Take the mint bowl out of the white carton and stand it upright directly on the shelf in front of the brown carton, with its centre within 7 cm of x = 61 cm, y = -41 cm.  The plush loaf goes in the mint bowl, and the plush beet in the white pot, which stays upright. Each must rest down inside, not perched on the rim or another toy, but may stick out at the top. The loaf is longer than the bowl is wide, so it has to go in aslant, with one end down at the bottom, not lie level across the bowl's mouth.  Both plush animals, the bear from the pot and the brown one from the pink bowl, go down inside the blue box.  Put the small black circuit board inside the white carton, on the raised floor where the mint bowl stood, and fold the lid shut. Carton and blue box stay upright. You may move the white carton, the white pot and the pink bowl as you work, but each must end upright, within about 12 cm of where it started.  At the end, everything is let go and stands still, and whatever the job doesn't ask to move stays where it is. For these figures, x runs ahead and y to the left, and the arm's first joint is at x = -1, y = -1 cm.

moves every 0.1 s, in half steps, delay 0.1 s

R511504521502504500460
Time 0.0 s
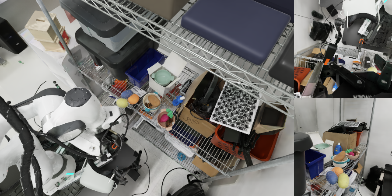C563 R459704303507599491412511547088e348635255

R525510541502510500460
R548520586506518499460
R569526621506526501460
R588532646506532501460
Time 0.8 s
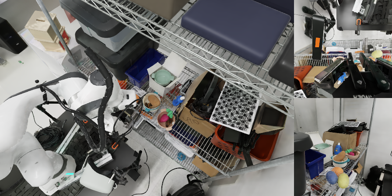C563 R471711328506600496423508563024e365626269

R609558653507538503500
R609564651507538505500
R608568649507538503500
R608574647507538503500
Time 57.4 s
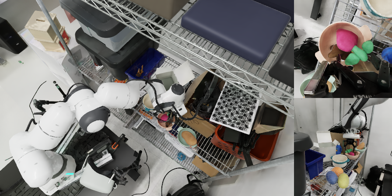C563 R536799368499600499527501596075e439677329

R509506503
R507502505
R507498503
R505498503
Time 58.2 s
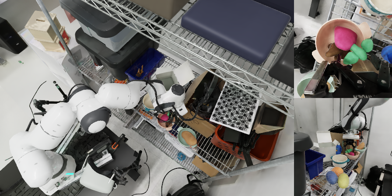C563 R538800369500600500527500596075e440678330

R496500499
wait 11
R500496500500502500460
R500496500500502500460
R500496500500502500460
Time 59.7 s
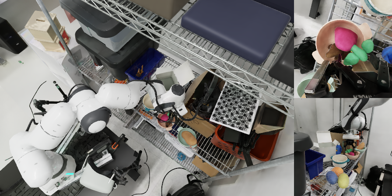C563 R538801368500600500527500596067e440678330

R500496500500500500460
R493478497500500500460
R489462494500500500460
R489442492500500500463
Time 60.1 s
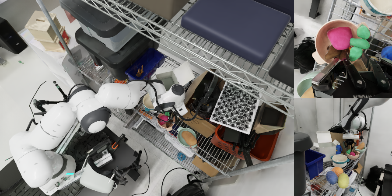C563 R538800369500600500527500596029e440678329

R489426492500500500480
R485408494500500500490
R481394497500500498500
R437410514504500487500
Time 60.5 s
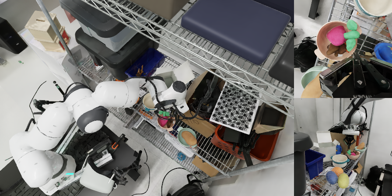C563 R538790370500600502527498596000e437672328

R395432530507500479500
R367456555511500470500
R356470573515502465500
R374474576515502467500
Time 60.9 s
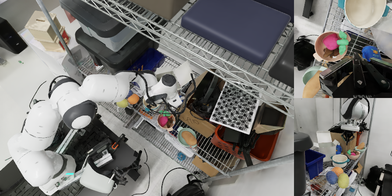C563 R529779379510599508526490596000e428660329

R400474574515502469500
R432476557512502476500
R456478543511504478500
R475482524507504483500
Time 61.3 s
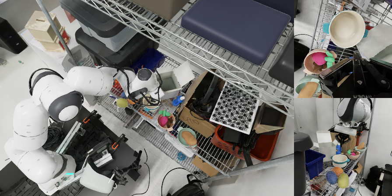C563 R514777394522596515524479595000e418652332

R488484512504502487500
R494486501502502490500
R499488494503502491500
R500488490501502492500
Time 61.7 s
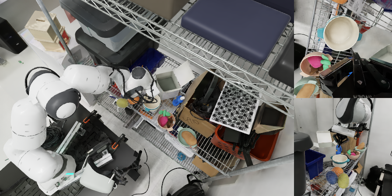C563 R512776397526595517523476594000e415651333

R500490490501502494500
R499490492501502494500
R497490494501502494500
R495492495
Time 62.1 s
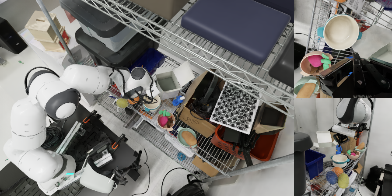C563 R512776397527595518524476594000e415651333

R495494495
R497496496
hold
hold
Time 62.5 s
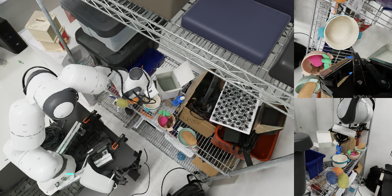C563 R511775396529594518524475594000e414650332

hold
hold
hold
hold
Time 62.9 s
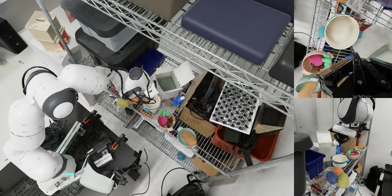C563 R511775396529594518524475594000e414649332

hold
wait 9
R512506488497506507534
R523508476494512513534
R545516450488526526531
